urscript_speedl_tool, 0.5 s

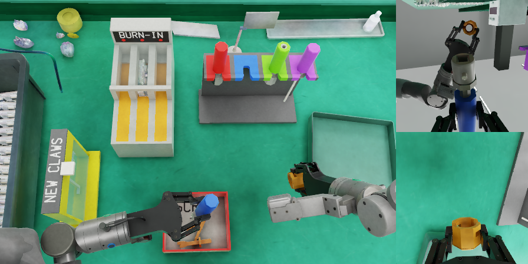R 235 722 184, -24 88 40, -25 -46 85, 36. L 23 644 107, 97 2 24, -24 3 97, 26. Camera 838, 2 93 38, 100 -2 0

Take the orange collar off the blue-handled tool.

speedl(in_tool([0.058, -0.154, 0.079, 0.71, 0.00, 0.76]), a=5) # right
rq_move(255) # right
speedl(in_tool([0.000, 0.000, 0.000, 0.00, 0.00, 0.00]), a=5) # left
rq_move(255) # left
